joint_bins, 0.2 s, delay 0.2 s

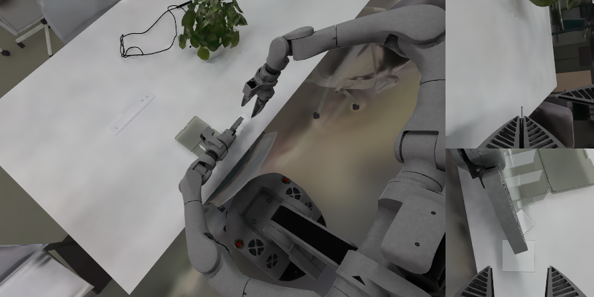R joints 73 -58 -141 -103 55 -32 45, 508 -235 165, 7 29 -95, 97 -25 0, 60. L joints -4 25 82 -61 -123 40 -18, 517 -193 116, 9 -94 -31, -10 -32 94, 1. Camera 308 199 1093, 18 -23 -96, -78 -63 0

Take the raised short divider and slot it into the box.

130 124 124 133 122 134 134 130 117 135 132 114 142 129 136 0
